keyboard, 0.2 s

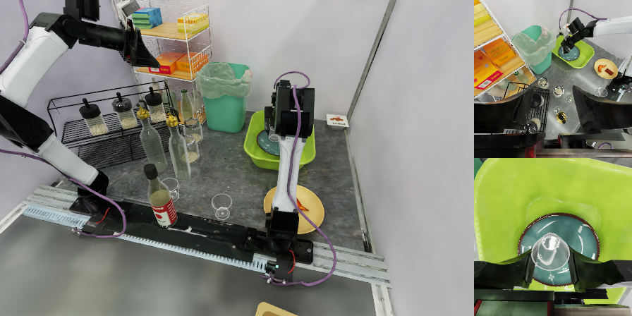R 177 627 859, 1 82 57, 100 -1 -1, 63. L -263 270 750, 82 33 47, 50 -1 -87, 83. Camera 682, 0 68 73, 100 0 0

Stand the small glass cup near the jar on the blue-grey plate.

R> f2 x23
